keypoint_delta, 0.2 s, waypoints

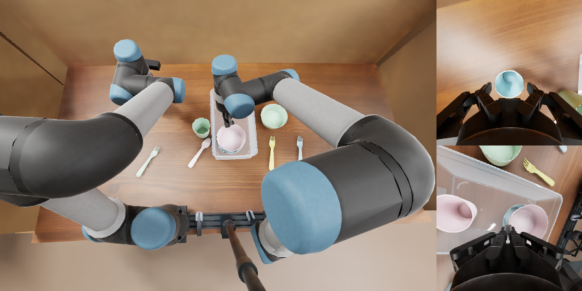R 34 808 351, 6 97 -23, 26 -24 -94, 3. L -282 818 474, 0 100 1, 98 1 -18, 85. Camera 918, 0 95 30, 100 0 0

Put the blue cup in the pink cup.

R501532500501500496499502505 L499523499504501497496501499
